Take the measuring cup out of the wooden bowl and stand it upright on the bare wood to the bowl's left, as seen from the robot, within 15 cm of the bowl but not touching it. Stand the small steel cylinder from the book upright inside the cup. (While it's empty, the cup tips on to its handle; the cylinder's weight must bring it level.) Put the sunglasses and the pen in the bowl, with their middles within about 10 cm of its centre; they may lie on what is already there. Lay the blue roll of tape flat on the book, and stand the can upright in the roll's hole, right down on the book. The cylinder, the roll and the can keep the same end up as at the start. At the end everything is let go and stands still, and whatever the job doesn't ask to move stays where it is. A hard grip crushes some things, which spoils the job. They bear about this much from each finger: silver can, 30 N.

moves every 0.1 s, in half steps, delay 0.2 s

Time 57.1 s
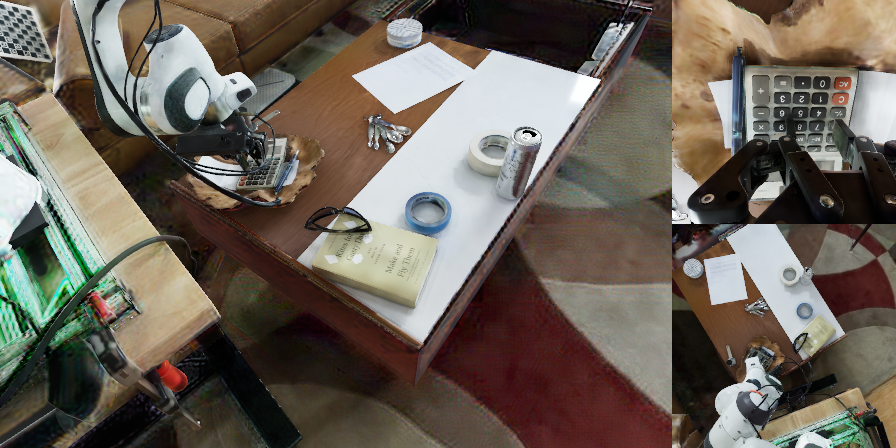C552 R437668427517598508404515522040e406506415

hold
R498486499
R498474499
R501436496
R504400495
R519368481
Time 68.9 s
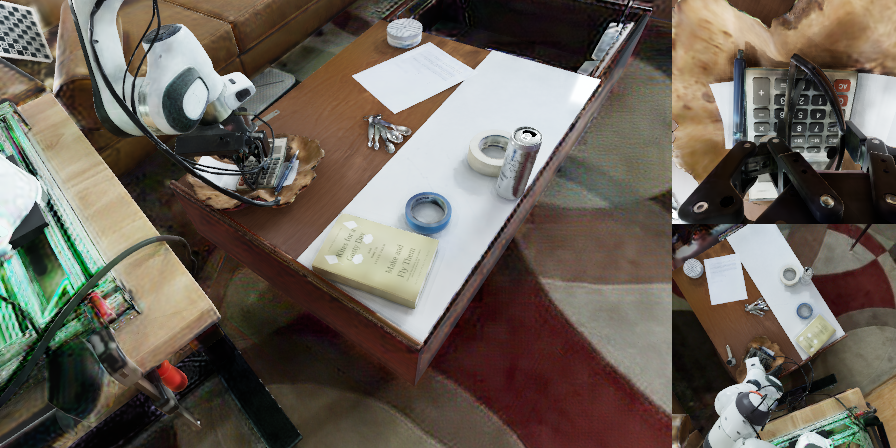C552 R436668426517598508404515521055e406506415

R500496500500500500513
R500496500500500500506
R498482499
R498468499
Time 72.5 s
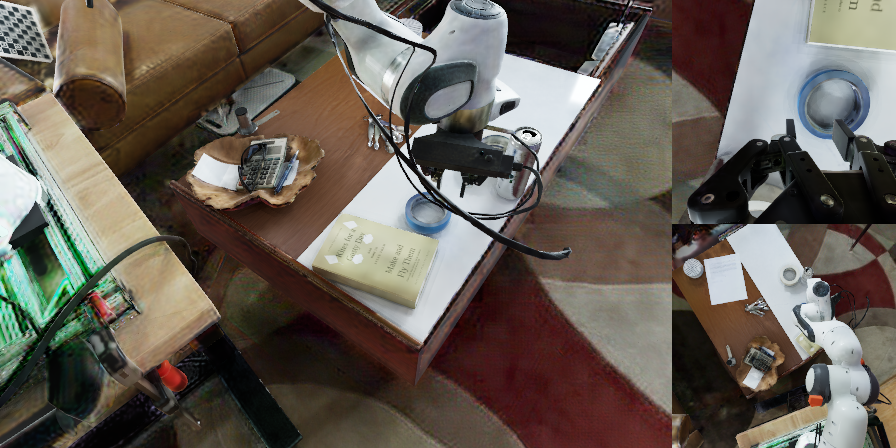C552 R539655387501600500407501536040e458512352

hold
hold
hold
hold
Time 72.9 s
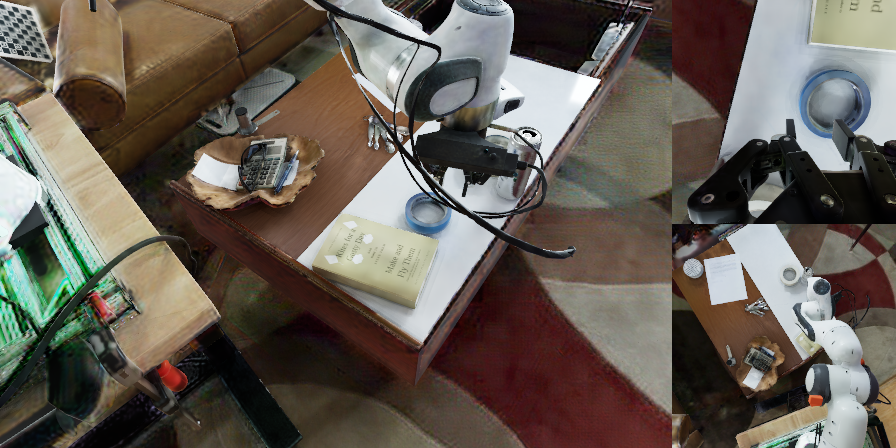C552 R540655387500600500407500537040e458513352

hold
hold
hold
hold
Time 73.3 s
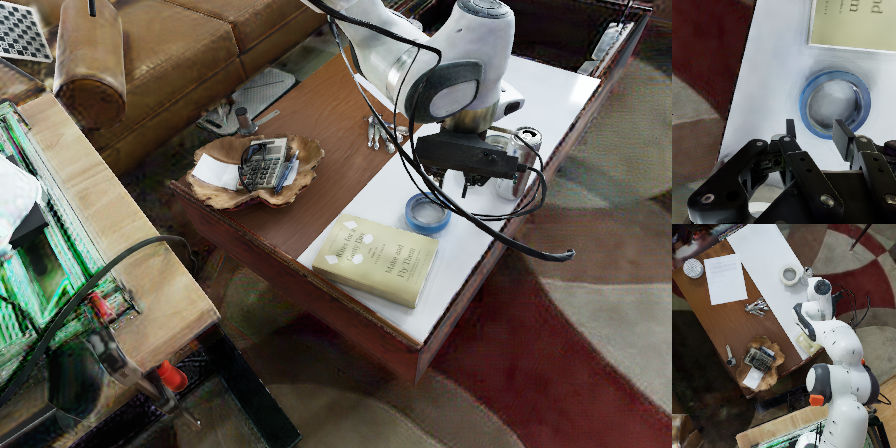C552 R540655387500600500407499537040e458514352

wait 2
R500508500
R502520501
R503550503
R506578508
R507598509
R509608511
R511598510
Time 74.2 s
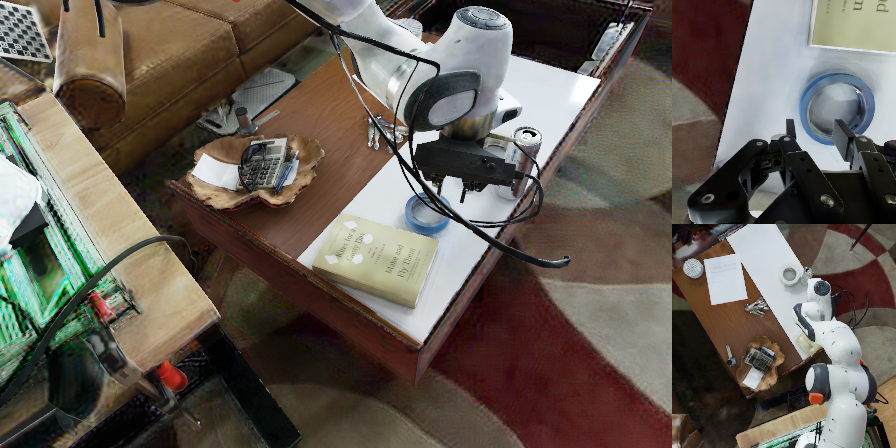C552 R539662386499600500407499537040e457520352

R514584509
R516560508
R516542508
R516524508
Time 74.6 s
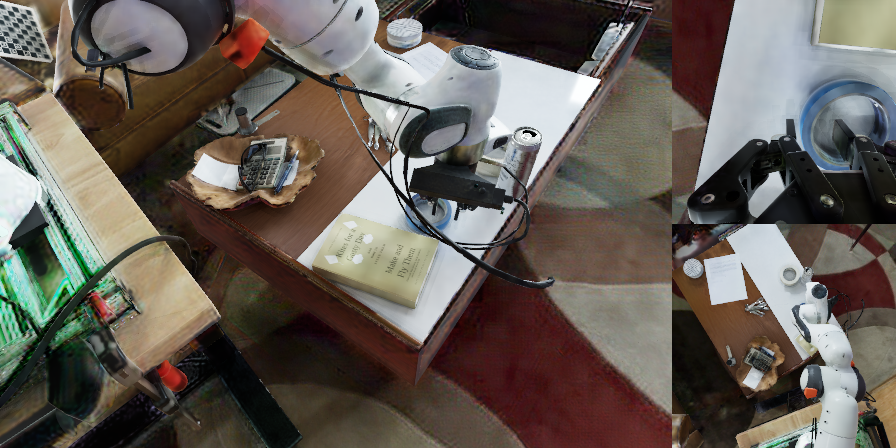C552 R538675387498600500407498537040e454534354

R513512506
R506500506501500498485
R499490504500500500485
R497490503500500500462
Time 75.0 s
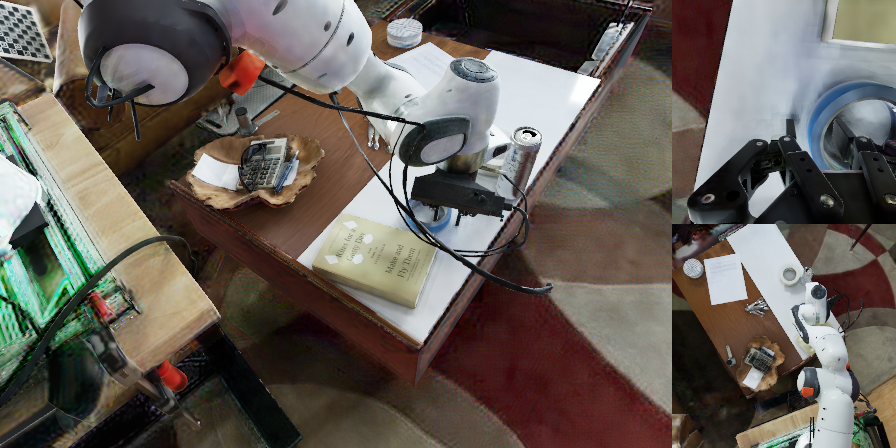C552 R540678387499600500407499537038e451541355

R497490503500500500473
R497490503500500500475
R497492503500500500484
R497492503500500500487
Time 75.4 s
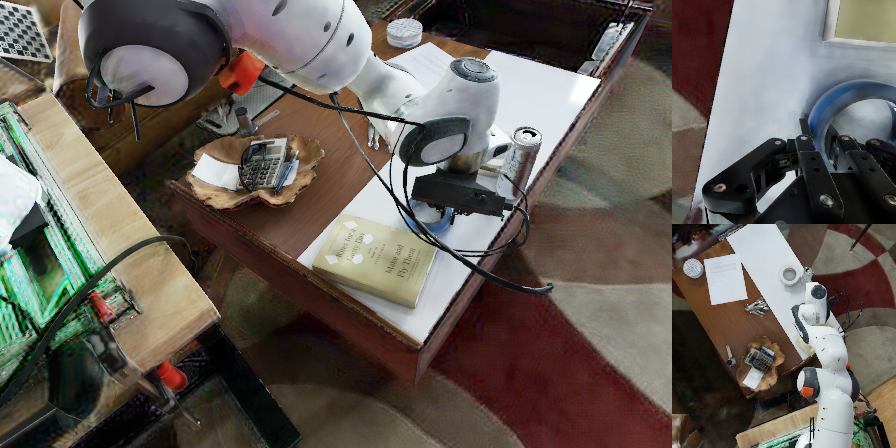C552 R540677387499600500407499537014e451541355

R497492503500500500487
R497494503500500500487
R497496501
hold
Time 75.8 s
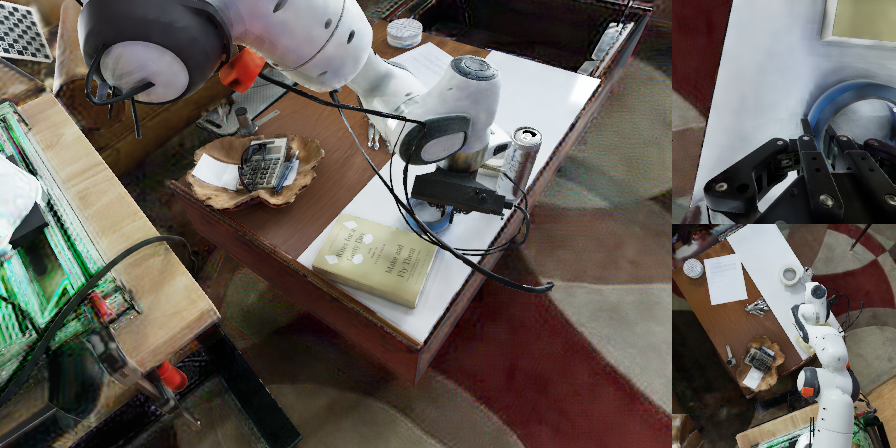C552 R540677388499600501407499537014e452540355

R499500496
R502502494
R501490496
R503478499
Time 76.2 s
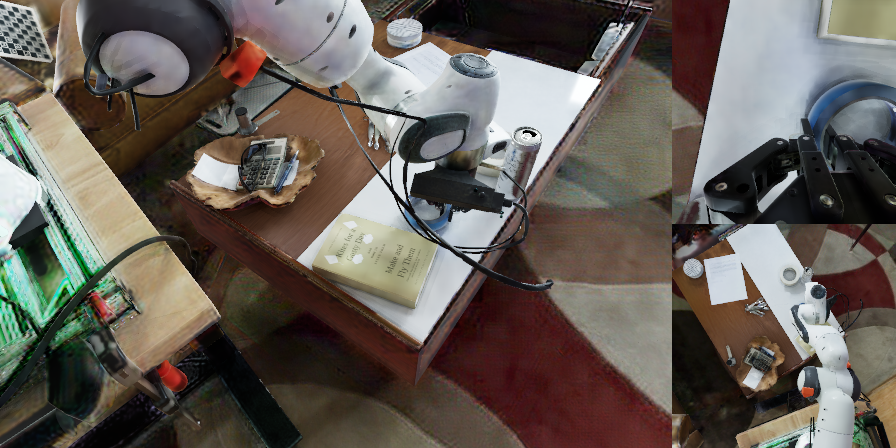C552 R539676388499600501407499536014e453538355

R499442497
R495412496e531378502
R476400479e534346493
R452396462
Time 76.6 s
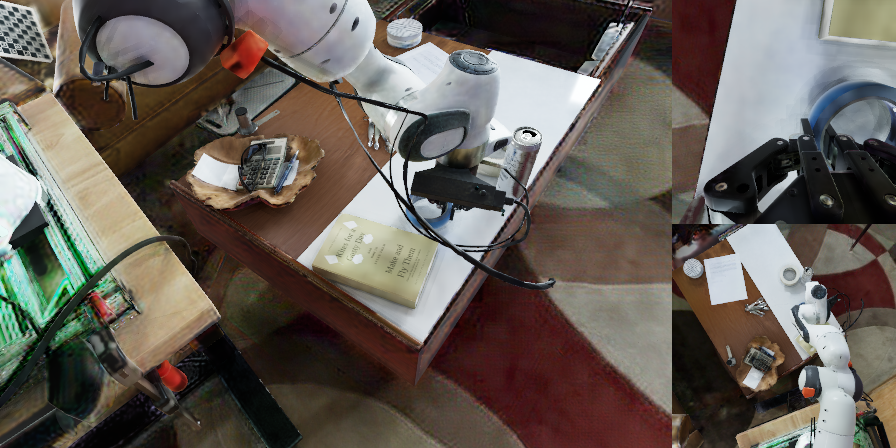C552 R540672387501600501407500537014e455531354

R415422434
R382448413
R363470400
R357482400
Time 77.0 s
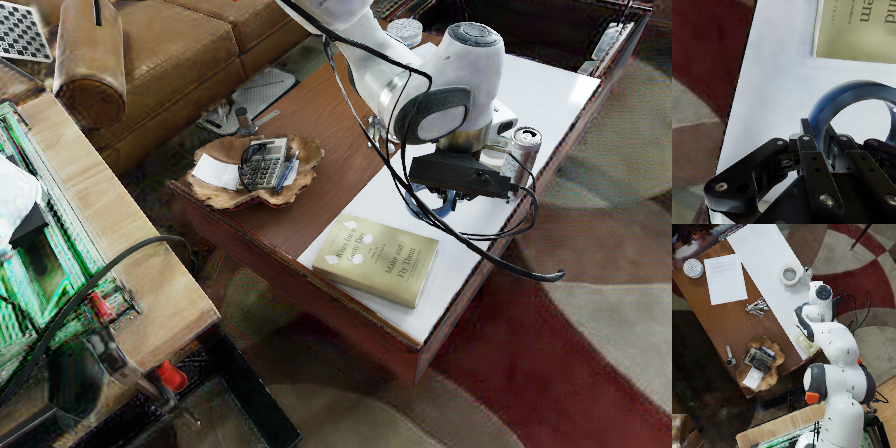C552 R535660379501600500407501538014e458513351

R374486418
R397484437
R433502466500492500490
R462520489501492498490
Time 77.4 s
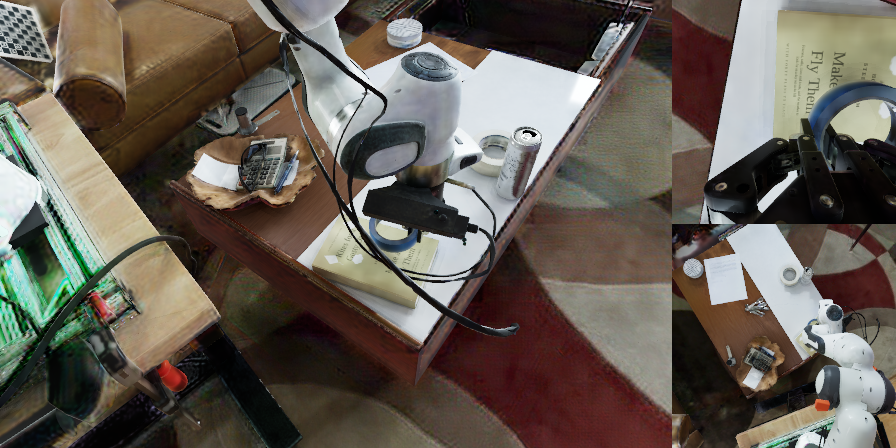C552 R516660362499600500409499541014e459501345

R489536509501492498490
R504546518501490498490
R513548524501490496490
R517550523501490496490
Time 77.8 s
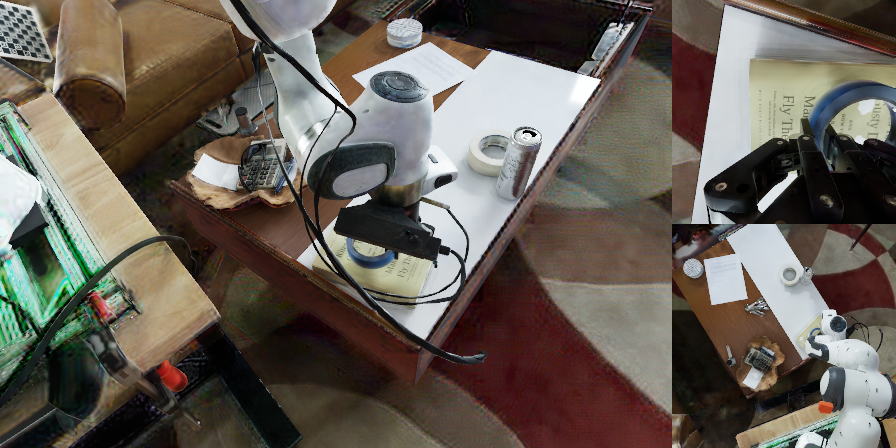C552 R509662358498600500409498541014e459499343

R524542523501490496490
R528534522499490496490
R530528523500490494490
R532524524500490494490
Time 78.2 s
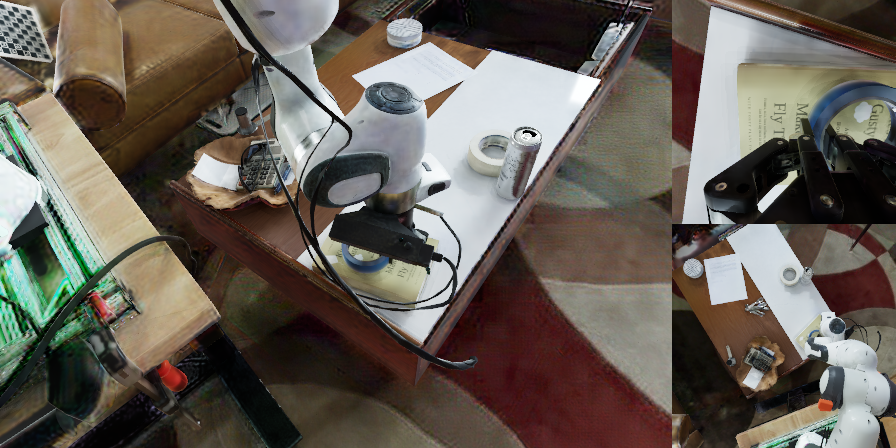C552 R507665358497600500409497541013e459501343

R530522523500490494490
R528522522499490496490
R529520521499492496490
R531514515501496496490
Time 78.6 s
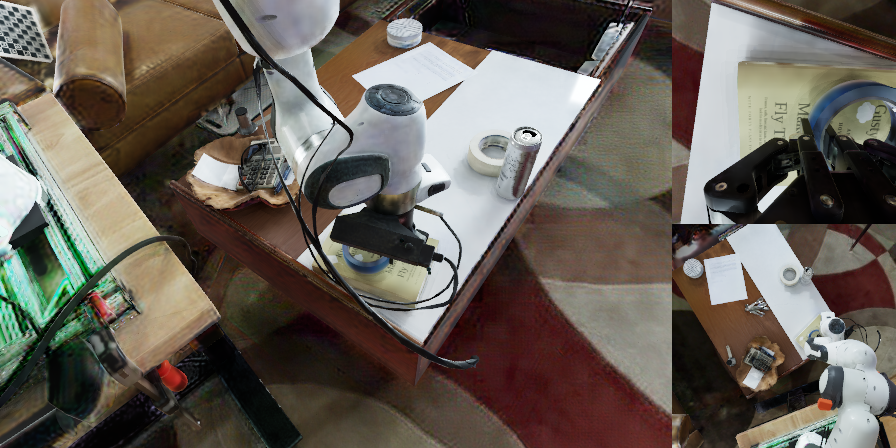C552 R507667359498600500408498539013e459503344

R529504508
R525496502
R513492500
R504494499
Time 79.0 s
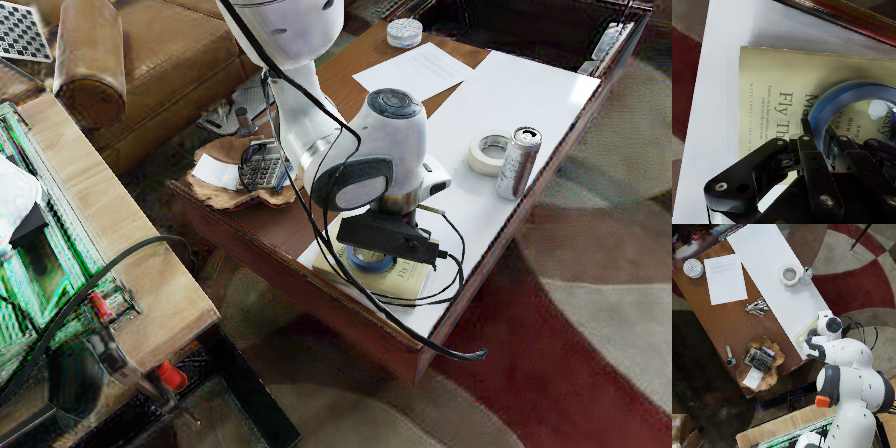C552 R510669361500600500407500537014e459506344

R496496499
R492496499
R492498499
R494496500
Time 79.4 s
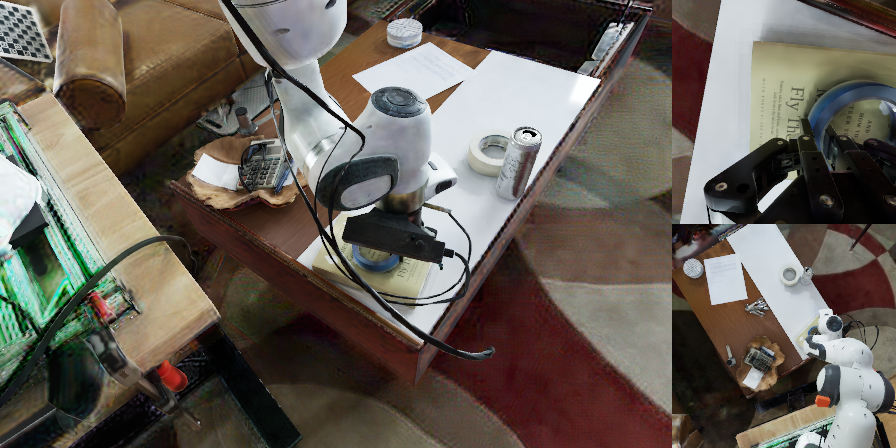C552 R512669361500600500407500537014e459506344

R494496500
R496496501
R496496501
R496496501
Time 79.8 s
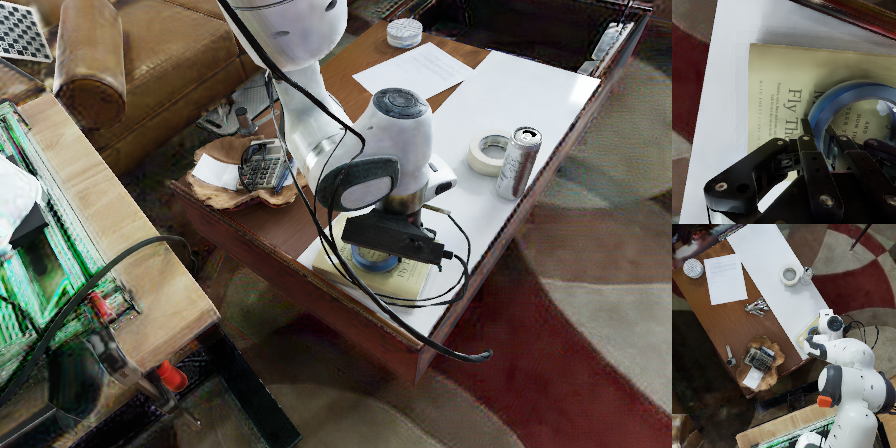C552 R511669361499600501407499538013e459506343

R496496499
R496496499
R496496499
R496496499
R498496499
R498496499
R500496500
R501496498
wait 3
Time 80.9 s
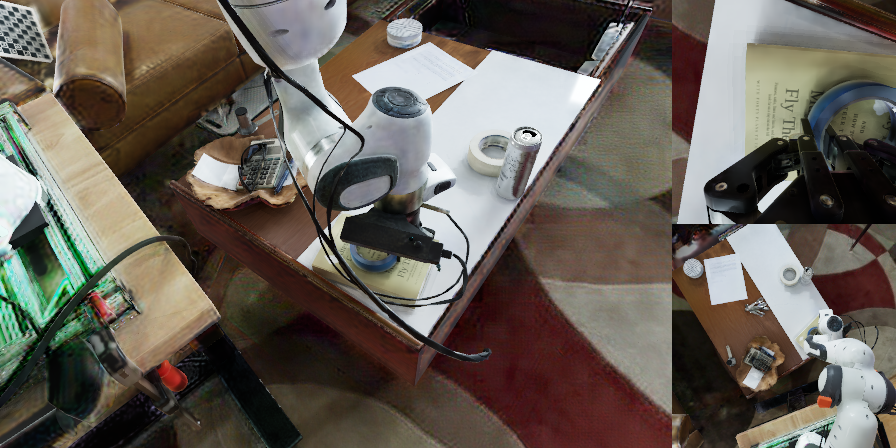C552 R511668361499600501407499538013e459506343

hold
hold
R501500498498500499519
R501498498498500499519
R501498498498500499519
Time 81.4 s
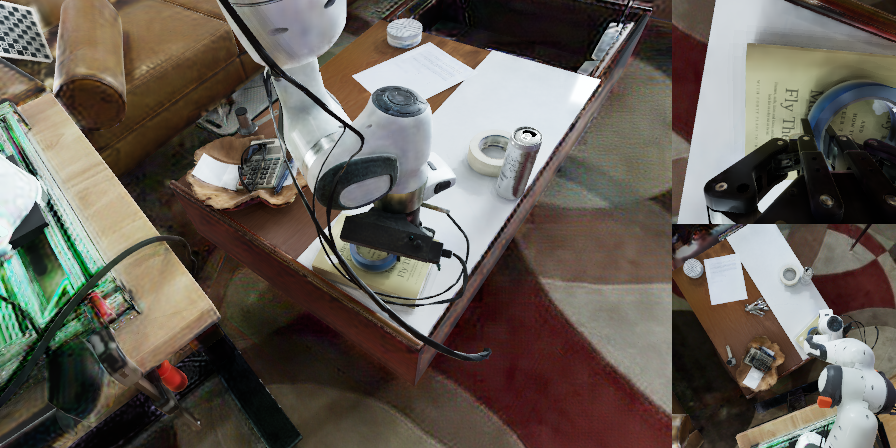C552 R511668361499600501407499538013e459505343

R500498500498500499510
R500484500
R500470500
R507434505
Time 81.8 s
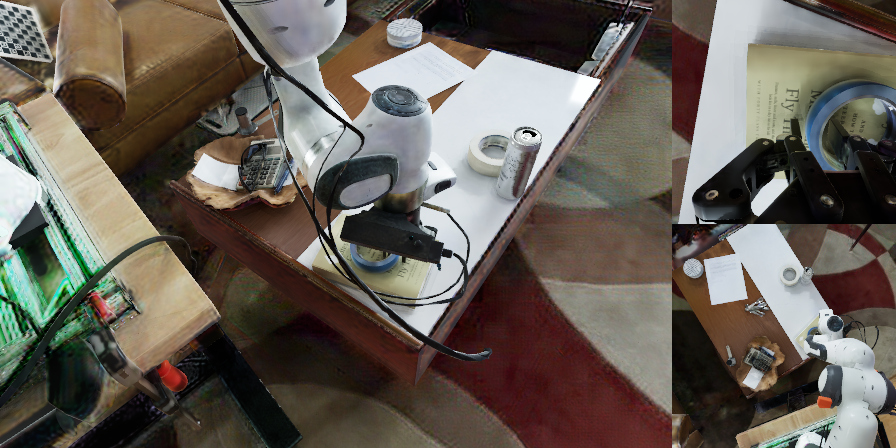C552 R511668361499600500407499537032e459504343

R512402508
R531396526502510494500
R547400542503518491500
R574420568510536482540
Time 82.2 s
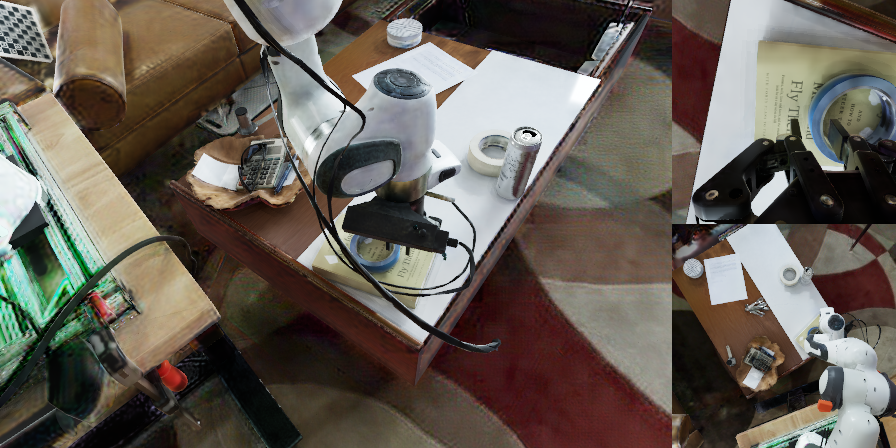C552 R514658361501600500407501538032e458498344

R594438588515550476540
R614452603522562467540
R633460610528570463540
R647464608533574461532
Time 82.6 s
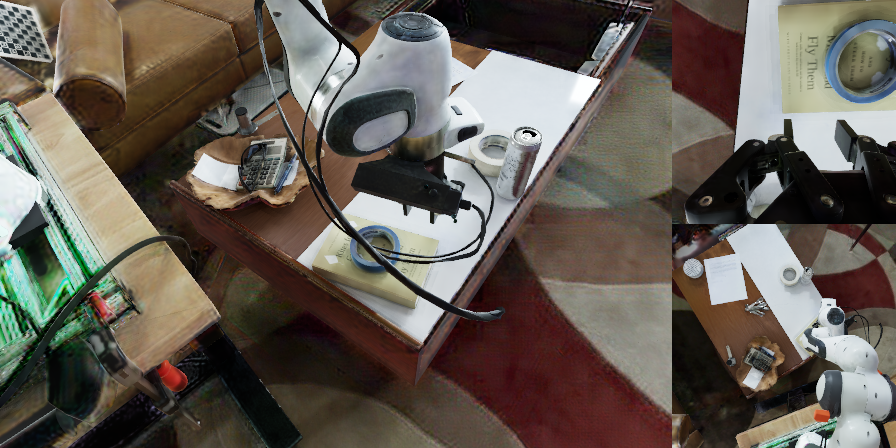C552 R526645372512599504417508555054e456491348

R654468604538576458522
R654474598539570461513
R650482592538564464500
R634490578531550471500
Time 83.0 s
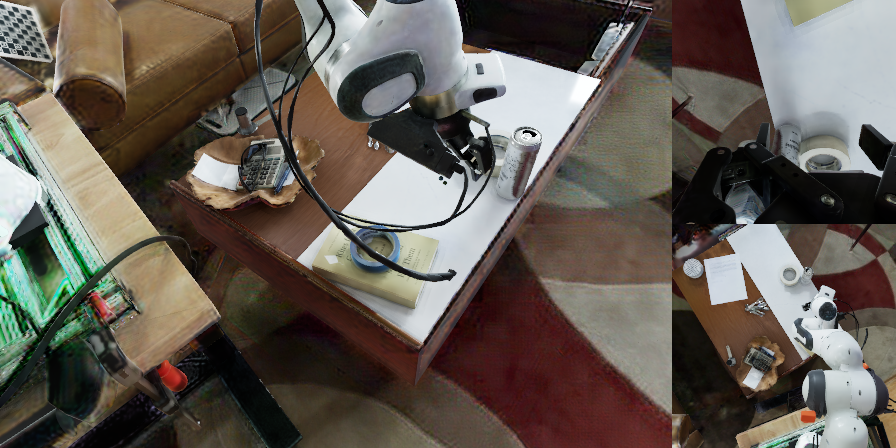C552 R545635388533594512444509582086e455493357

R621496567527540476500
R595504550519528481500
R575508534513520486500
R553514518508514490500
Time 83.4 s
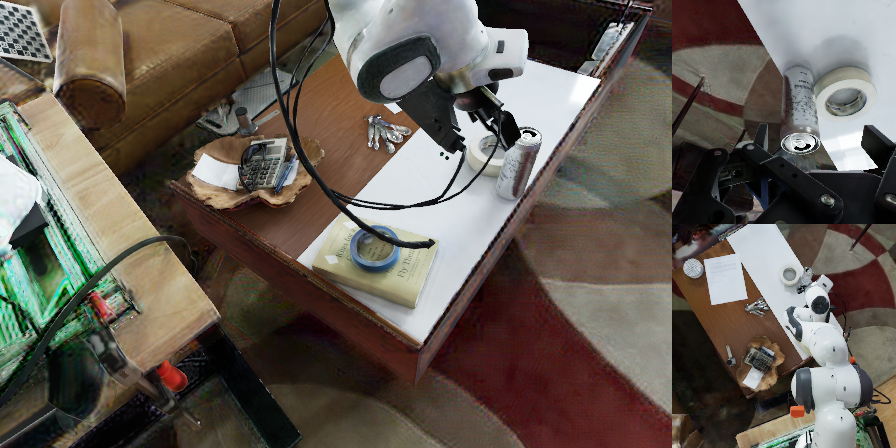C552 R560631399545588516463502593086e455500363

R535518508505508493500
R524520504504506495500
R518520502503506497500
R515520501503506497500
